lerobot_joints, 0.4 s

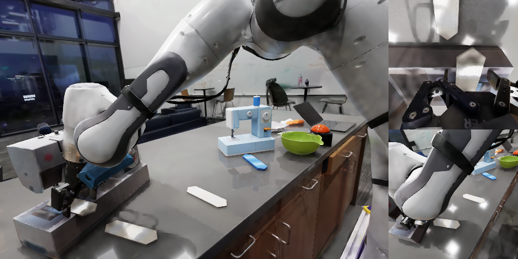R joints 25 31 13 -99 -16 148 19, 605 441 93, 28 16 -95, -45 89 2, 79. Camera 31 491 414, 74 -63 -25, -66 -75 -7
{"j1.pos": 24.5, "j2.pos": 31.4, "j3.pos": 13.2, "j4.pos": -99.1, "j5.pos": -15.8, "j6.pos": 148.1, "j7.pos": 19.4, "grip.pos": 89}

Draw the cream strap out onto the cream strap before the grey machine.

{"j1.pos": 25.9, "j2.pos": 31.0, "j3.pos": 11.7, "j4.pos": -99.7, "j5.pos": -18.2, "j6.pos": 150.5, "j7.pos": 22.1, "grip.pos": 90}
